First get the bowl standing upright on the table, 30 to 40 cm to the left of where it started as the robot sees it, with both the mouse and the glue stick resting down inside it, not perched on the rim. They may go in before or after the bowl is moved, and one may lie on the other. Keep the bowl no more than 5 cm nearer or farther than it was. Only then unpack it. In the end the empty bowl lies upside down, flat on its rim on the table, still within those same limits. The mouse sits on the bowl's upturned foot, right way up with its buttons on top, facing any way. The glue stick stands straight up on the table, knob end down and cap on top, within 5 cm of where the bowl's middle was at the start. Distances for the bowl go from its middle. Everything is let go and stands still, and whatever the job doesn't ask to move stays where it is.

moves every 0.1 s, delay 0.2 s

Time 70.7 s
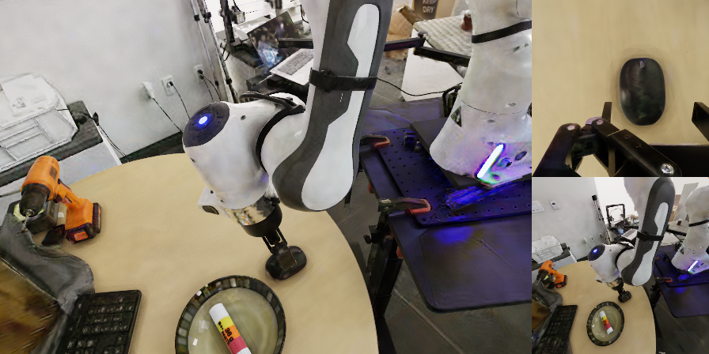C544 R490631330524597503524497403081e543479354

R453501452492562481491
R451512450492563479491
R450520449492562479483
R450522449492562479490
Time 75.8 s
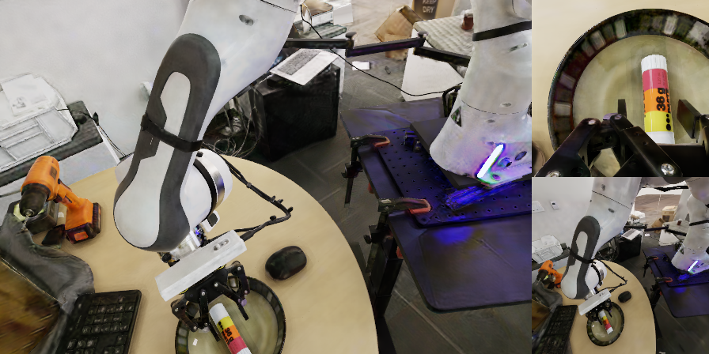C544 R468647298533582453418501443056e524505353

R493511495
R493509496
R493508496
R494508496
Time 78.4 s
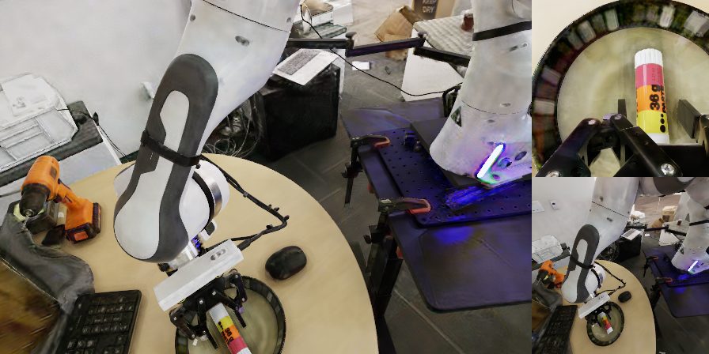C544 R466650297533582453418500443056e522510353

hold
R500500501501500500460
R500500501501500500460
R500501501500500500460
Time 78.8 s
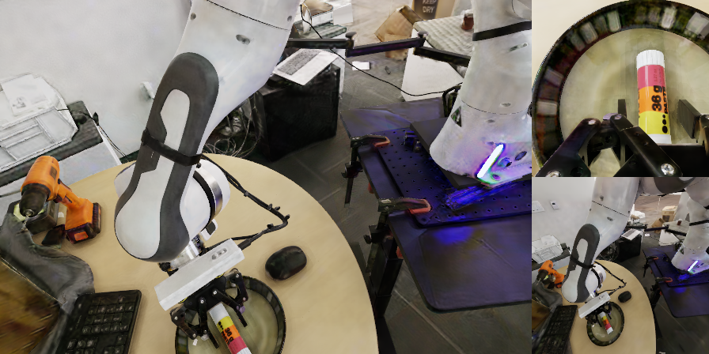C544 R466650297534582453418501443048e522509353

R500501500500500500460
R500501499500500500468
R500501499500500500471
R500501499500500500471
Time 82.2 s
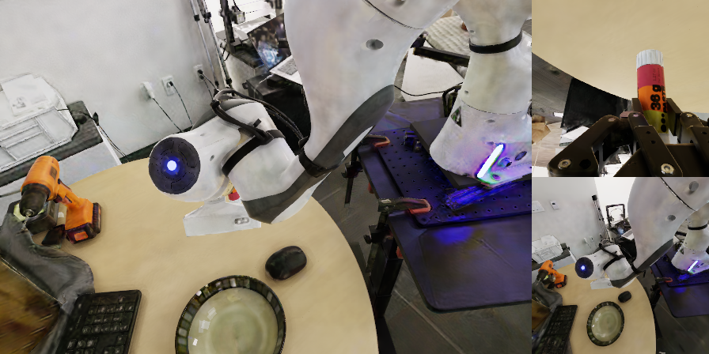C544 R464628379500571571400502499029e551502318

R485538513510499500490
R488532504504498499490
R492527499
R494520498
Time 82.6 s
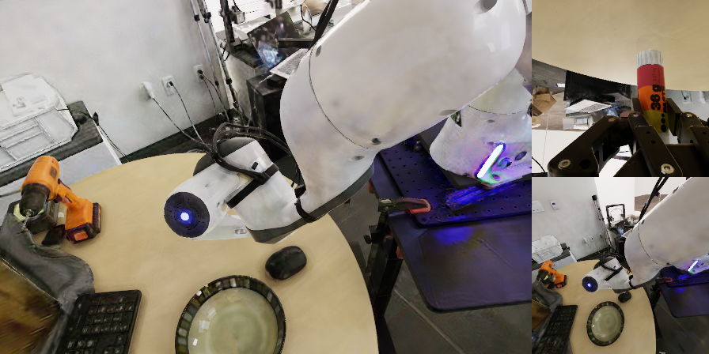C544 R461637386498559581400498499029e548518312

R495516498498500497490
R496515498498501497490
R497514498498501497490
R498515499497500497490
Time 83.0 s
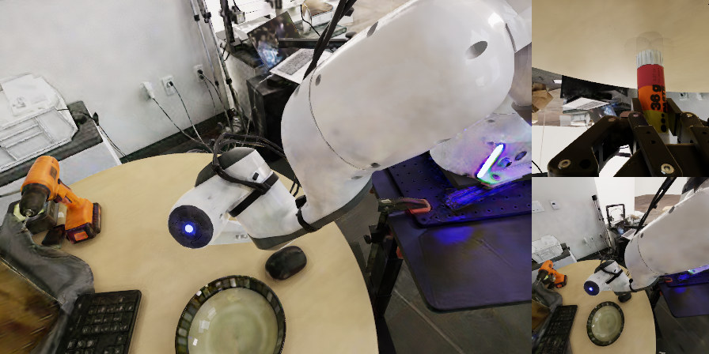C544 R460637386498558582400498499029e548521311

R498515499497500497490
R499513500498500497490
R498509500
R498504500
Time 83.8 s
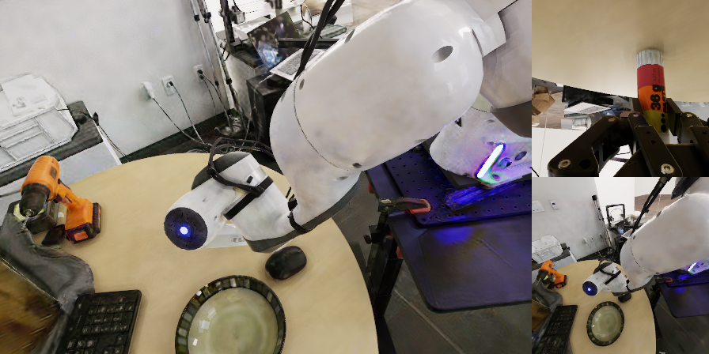C544 R459642386500560580400500499029e545522313

R502499499
R502499499
R502499499
R501499499
R501499499
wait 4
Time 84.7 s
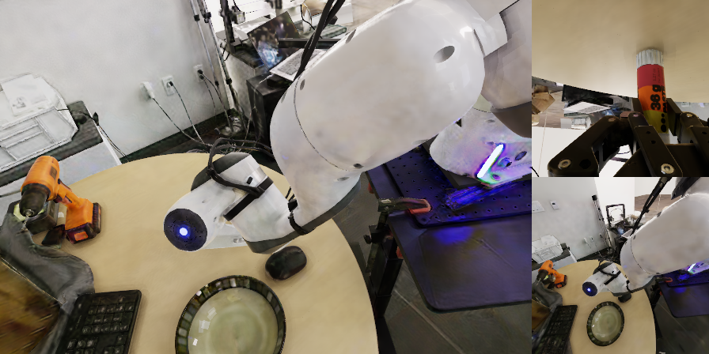C544 R459641385500560580400500499029e545522313

R501499501
R501499502
R501499502
R501499501500500500527
R501499501500500500527
R500499501500500500527
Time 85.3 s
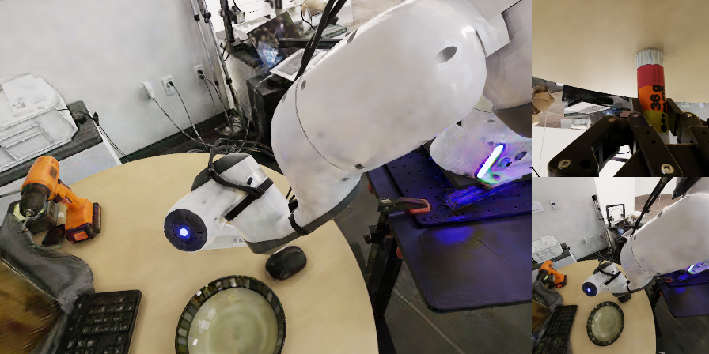C544 R459642385500560580400501499033e545522313

R500499501500500500519
R500499501500500500510
hold
hold
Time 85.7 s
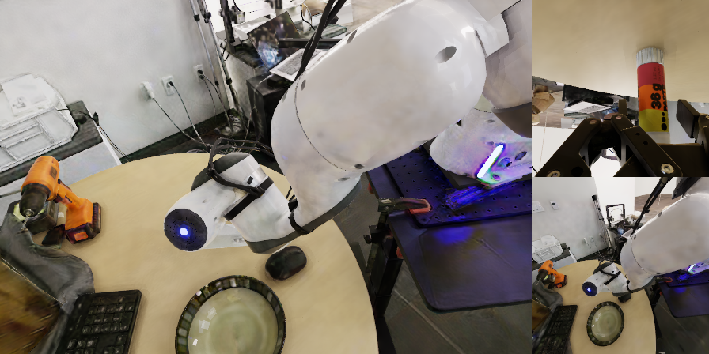C544 R459641386500559580400500500056e545522313

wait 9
R500490490
R500480480
R500465463499498500500
R501454449497496499500
R500460446491485495500
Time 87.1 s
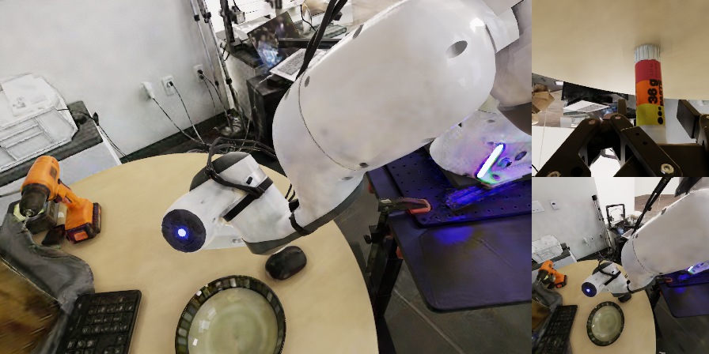C544 R458638382499559581400500498056e548519312

R501471448485474490500
R500485458481466488500
R500495467478461486500
R501501470477460486500
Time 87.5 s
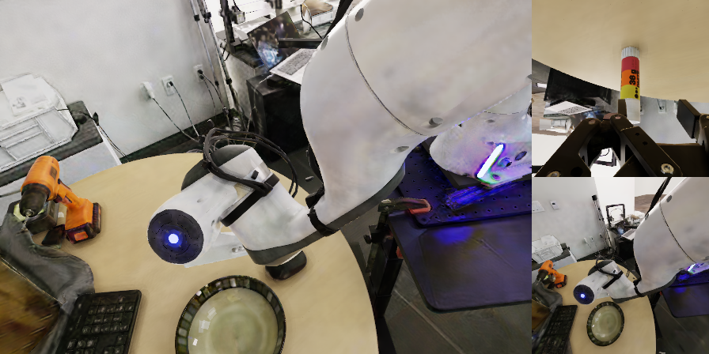C544 R456628365487567573403506477056e554507312

R501505468476459485500
R500505465475458485500
R497503463474458485500
R495499462474458486500
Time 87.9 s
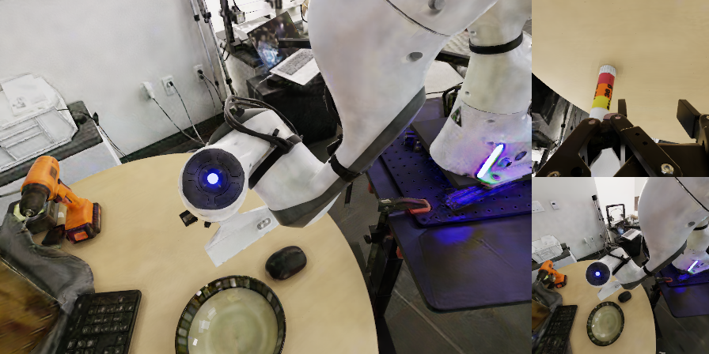C544 R456630356473583549422511438056e552493323

R493496464475460487500
R492491474481470492500
R492492477483472493500
R495495480487478496500
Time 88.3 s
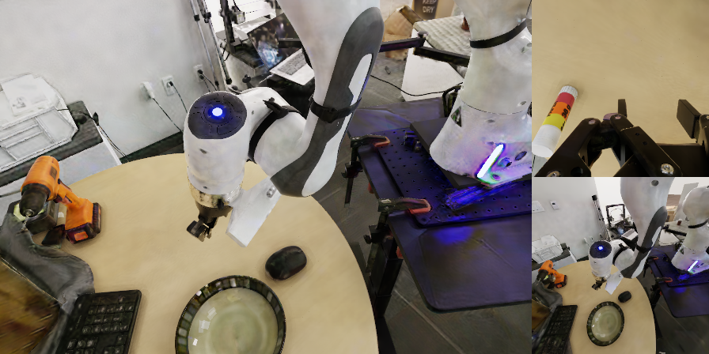C544 R455631346475596515456502410056e542483347

R497502476486476494500
R496503480488481495500
R493504477485475493495
R491506474482470490495
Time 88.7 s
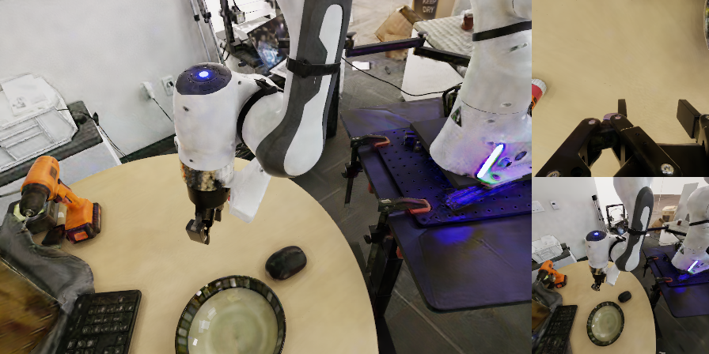C544 R456630340479598498477493403056e538481365

R488508468479464488493
R483510466476462487500
R480512464474462487495
R479514460473462486500
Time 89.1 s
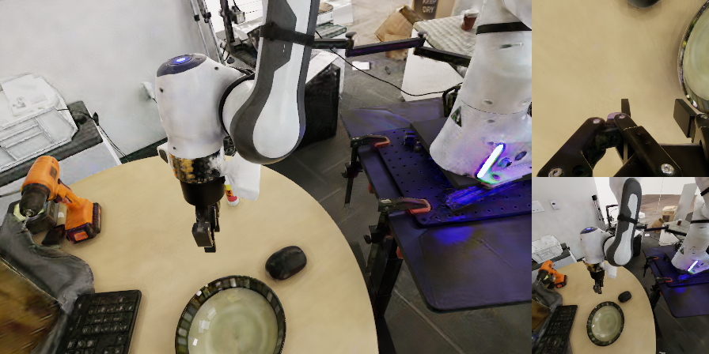C544 R458629333499597477516478404047e532488386

R479514459474466487500
R479513461475469487500
R481512471482481491500
R482510481488492494500
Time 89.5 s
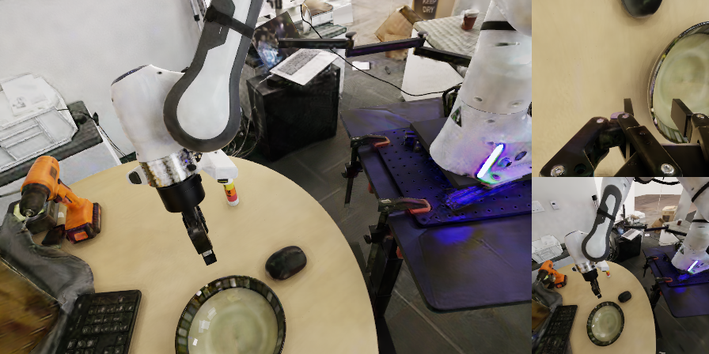C544 R456631324524589462545455423045e526502397

R485509490493499497500
R488506495496501498500
R490504497498502498500
R491503498498502498500
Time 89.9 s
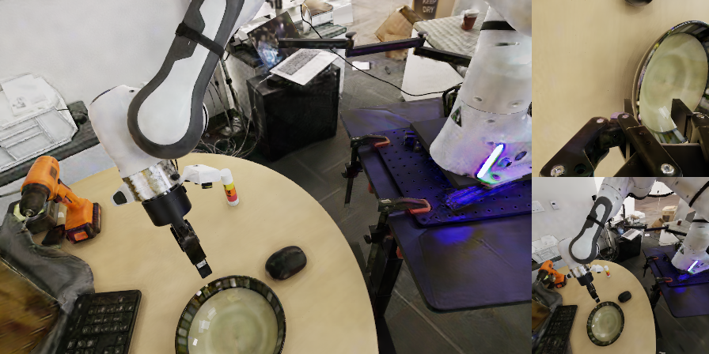C544 R454633321529586457549448429045e522510399

R493503499499502499500
R495504499
R498503499
hold
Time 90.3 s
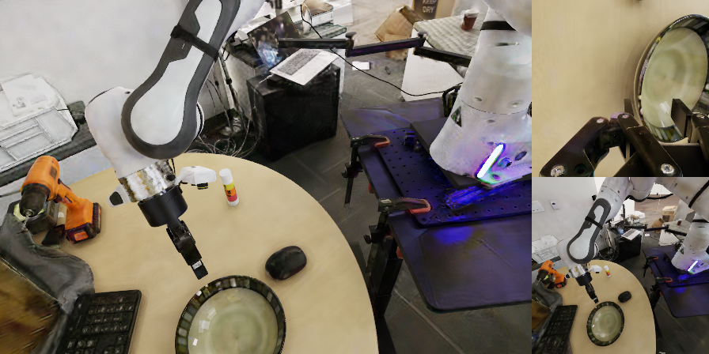C544 R452633321529585456547447430045e521512399

hold
hold
hold
hold
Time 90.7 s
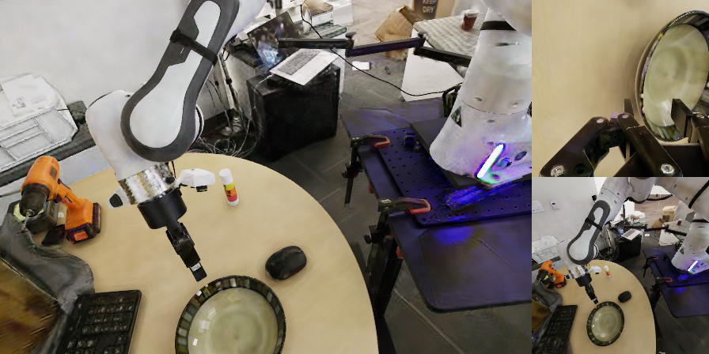C544 R452634320529585455547447429045e521513399

R501499501
R501499501
R501499501
R501499501
R501499501
R501499501
R501499501
R501499501
R501499501
R501499502
R502500502
R502501501
R502501501
R502501501
R501501502
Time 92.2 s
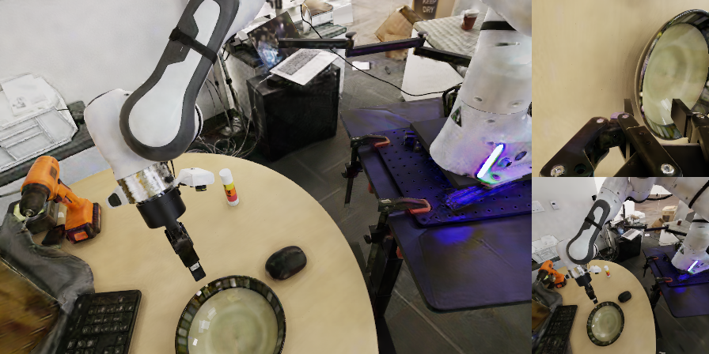C544 R452633320529585456547447429045e521513398

hold
hold
hold
hold
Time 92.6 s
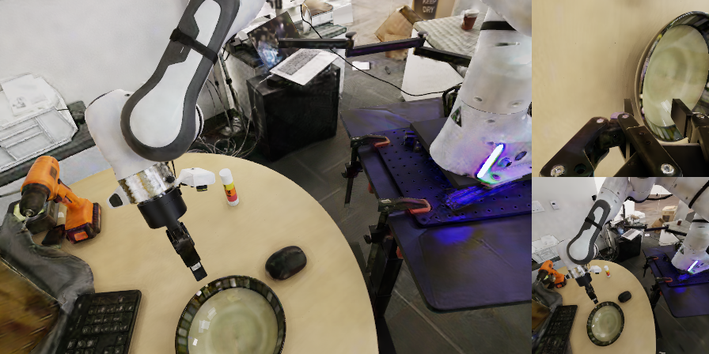C544 R452633320529585456547447429045e521513398

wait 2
R503510496
R505520493
R504520493
R502523489
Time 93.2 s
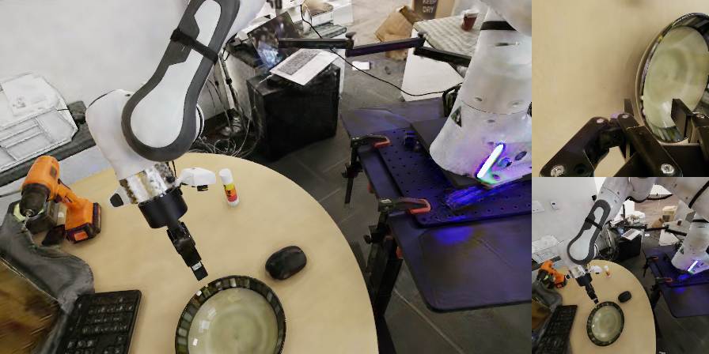C544 R454635321530585457547447429045e521513398

R500524486
R499524485
R499523485
R498521486498502501500
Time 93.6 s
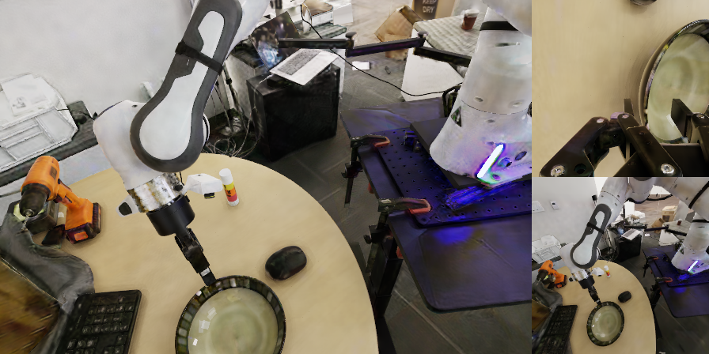C544 R456639319531585458547448429045e520514397

R497518488
R496517488498502502500
R495515489498501502500
R496515488
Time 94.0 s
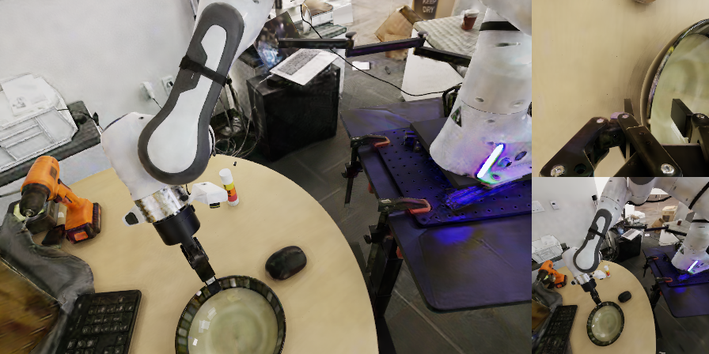C544 R457643318531585458546447429045e519516396

R496516488
R495514489
R494512491
R493510492
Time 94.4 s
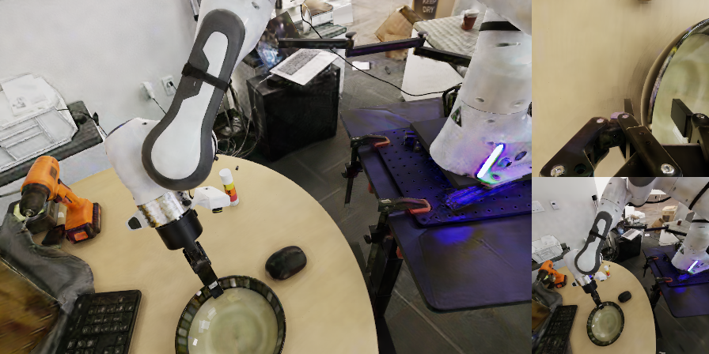C544 R458645316531585458546447429045e519518395

R492509493
R493508494
R494506496
R495504498
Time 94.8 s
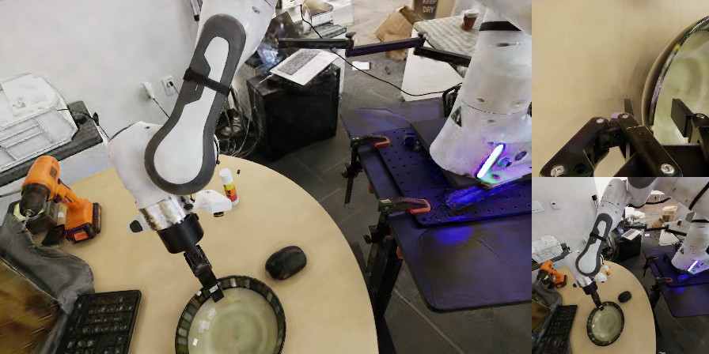C544 R458647315530585456546447429045e518519395

R497501499
hold
R500498500
R501498500
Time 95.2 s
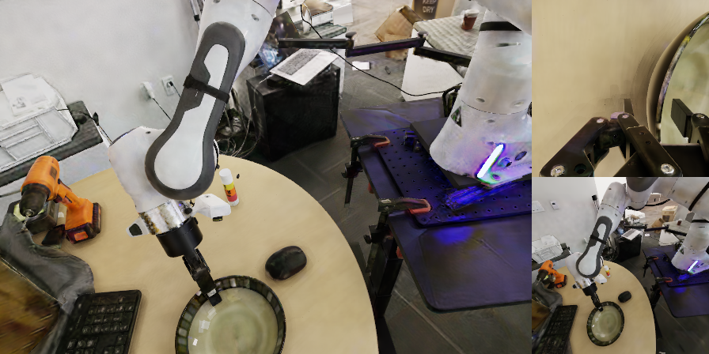C544 R456648314529585456546447429045e518521394

R501498499
R501498500
R501498500
R501499501
R502499501
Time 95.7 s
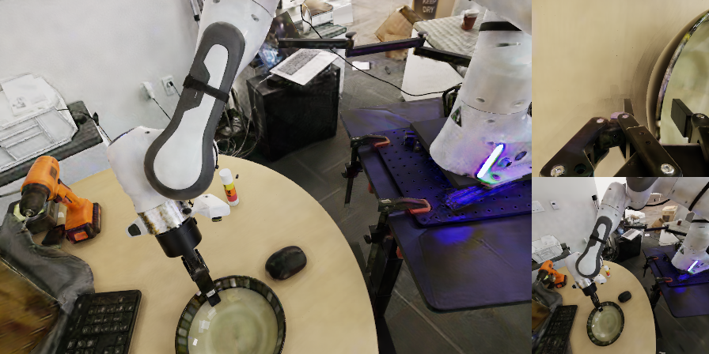C544 R456648314529585456547447429045e518521394

R502499501
R502499501
R502499501
R502499501
R502499501
R502499501
R502499501
R502499501
R502499501
R502499501
R502499501500500499460
R502499501500500499460
R501499501500500499460
R501499500500500500469
R500499500500500500479
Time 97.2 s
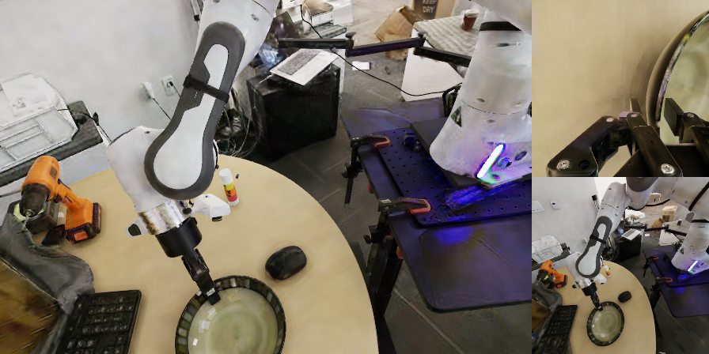C544 R457648314529585456547447429021e518521394

R500499500500500500488
R500499500500500500492
R500500500500500500492
R500500500500500500492
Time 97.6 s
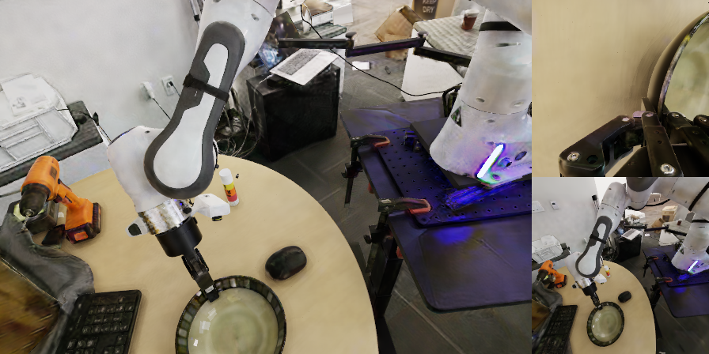C544 R457648314529585456547447429008e518519394

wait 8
R501486499507500505492
R502472497515500510492
R503458496525500516492
R504448494532501520492
R504444494536501523492
R503443496537502525492
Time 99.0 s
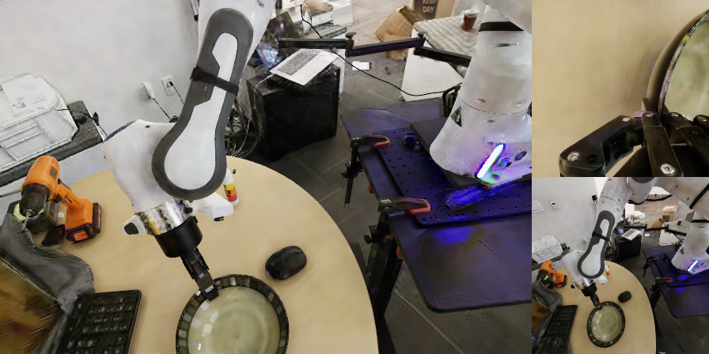C544 R457642313521593470552463423008e521509387

R502443497536502526492
R500445497534502527492
R500448496533502527492
R500451496532502526492
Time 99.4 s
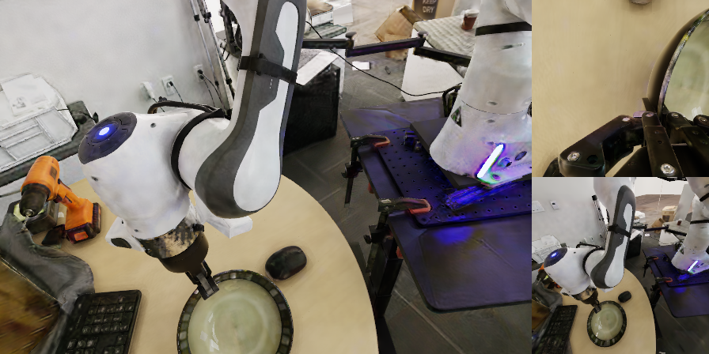C544 R459629311499600507557506418008e530490366

R500454495532502525492
R498455493532501525492
R496458492532501526492
R493461489532500526492
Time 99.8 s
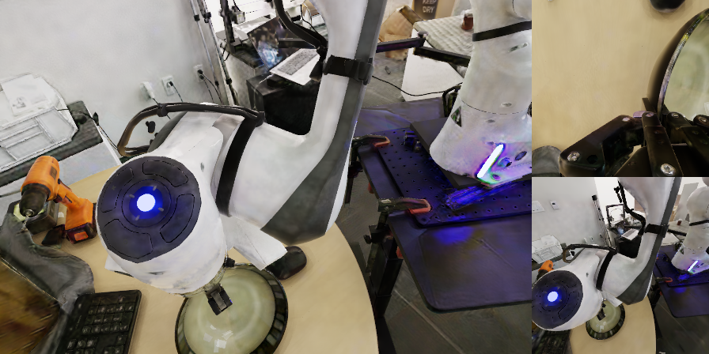C544 R462617311478589540551546427008e541483349

R491467487532499527492
R489474484532499526492
R488485482533499526492
R488494481533499526492
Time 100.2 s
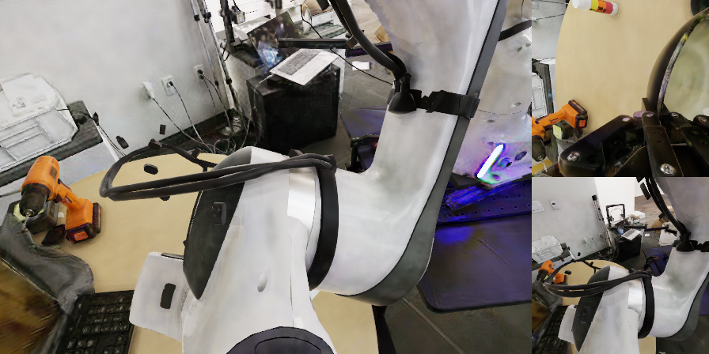C544 R465606311458560569535580452008e548486334

R488505480532498526492
R488513479531498525492
R487517480526498522492
R487517480522498519492
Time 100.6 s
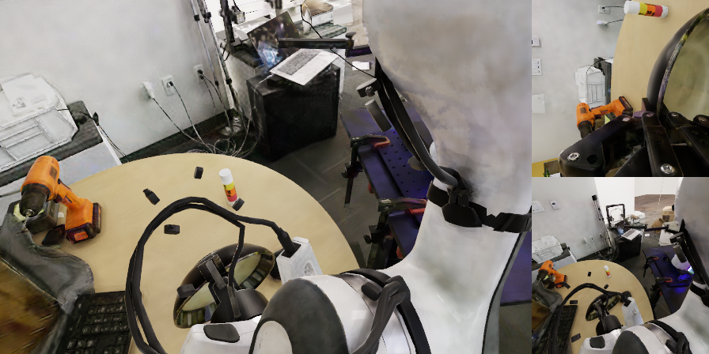C544 R466606309449530581520595477008e550498321

R487515481519498517492
R489512482517498516492
R490506483512498513492
R491502484508498510492
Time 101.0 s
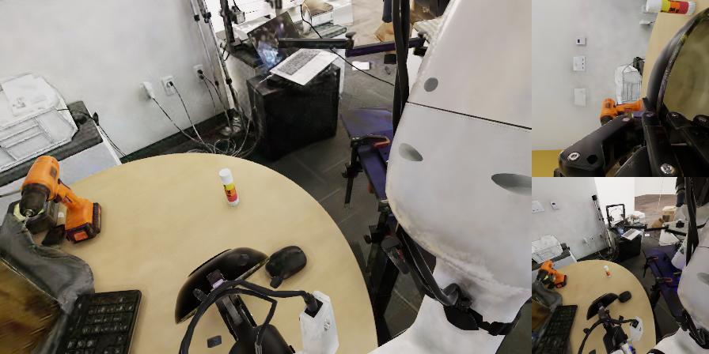C544 R466613308446507584507600497008e550515311

R492500486504498508492
R492498488502498506492
R492497489502498505492
R493497490502498505492
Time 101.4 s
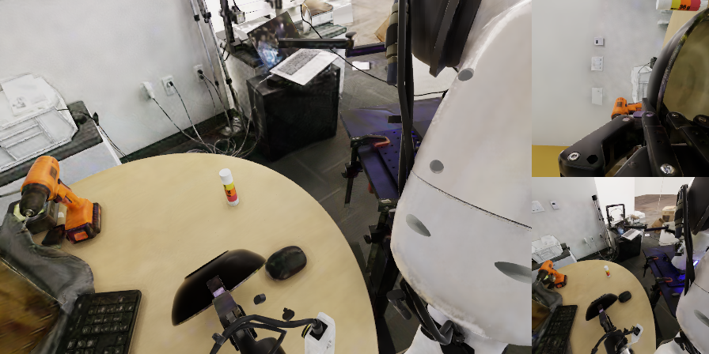C544 R465614306446500584502600502008e551524308

R495497491502498504492
R497498494502498503492
R499498497
R500498499
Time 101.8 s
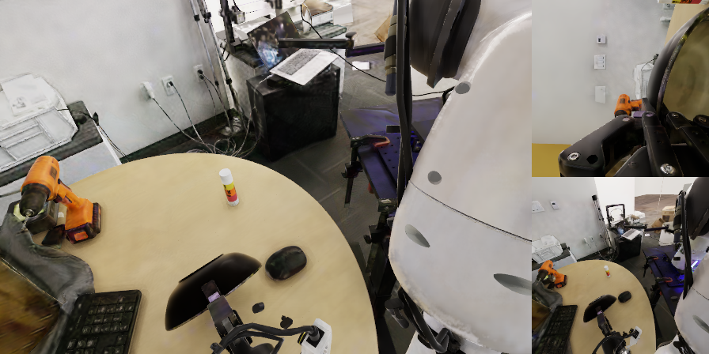C544 R463614304445497583499600503008e551526308

hold
R500498501
hold
hold
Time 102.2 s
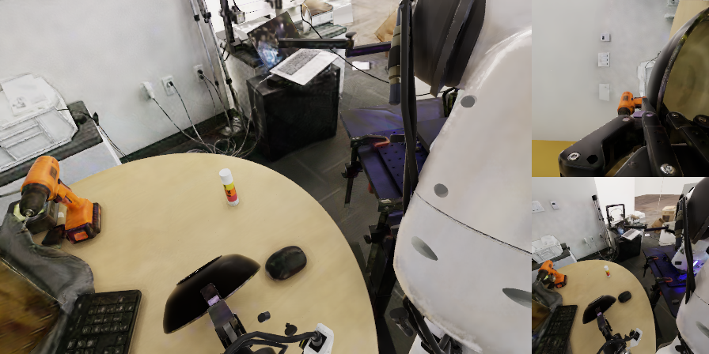C544 R463613304445496583498600504008e552527307

hold
R501498500500500500514
R502495500499500500510
R504496496498500499524
R506500492495500497515
R509506488492500494525
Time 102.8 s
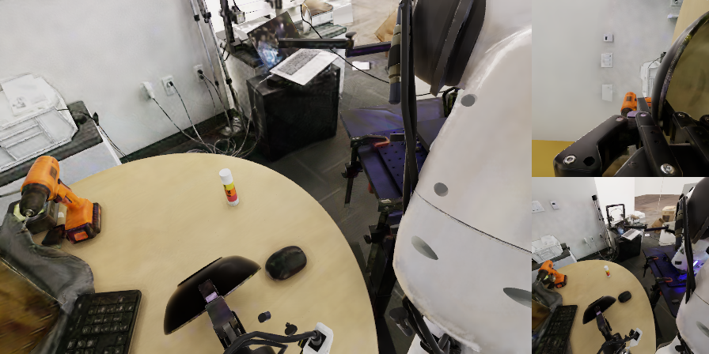C544 R463611304445494583497600505021e552526307

R513512486490500492515
R515520485487500490528
R516526486485501488519
R515534487483501486524
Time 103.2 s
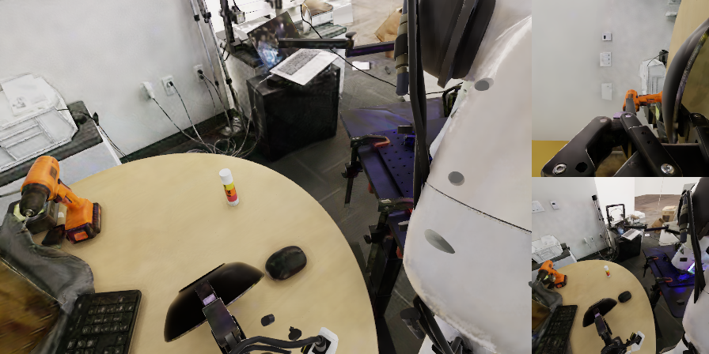C544 R465610299444499583498600499054e553524307

R514539490482501485515
R512544492480501484527
R511547495479501484519
R512552495478501484510
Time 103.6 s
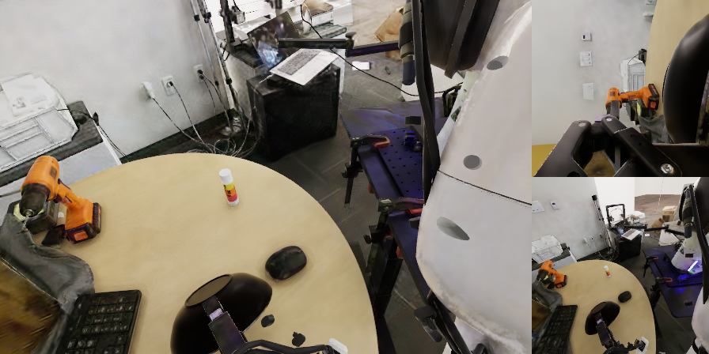C544 R467616295444512582506599489077e552522308

R514556493478501484500
R516557492479501485500
R517556491479502485500
R517551491481502486500
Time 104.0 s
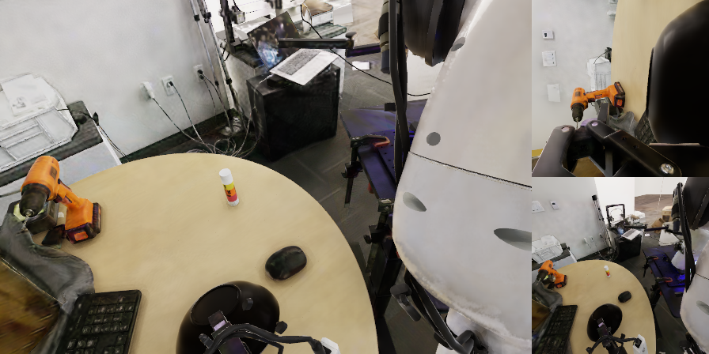C544 R468628292446532578518595474088e549521310

R516546492482502487500
R516536491486502490500
R516528490490502493500
R518522487492502495500
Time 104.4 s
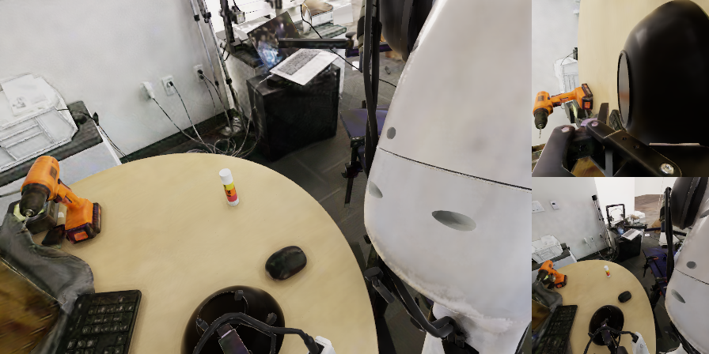C544 R470638291450546573526589463088e546521312

R520521483493502495500
R520520480493502495500
R519518479494502496500
R516516480494502496500
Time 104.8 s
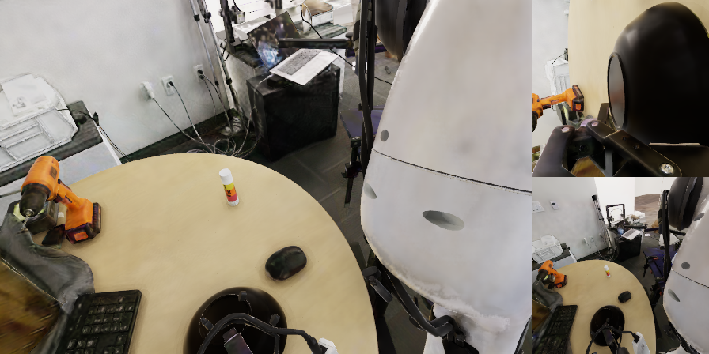C544 R473640288450548572527588461088e546521312

R515514482495502497500
R514513483495502497500
R514513484495503497500
R514512484496503497500
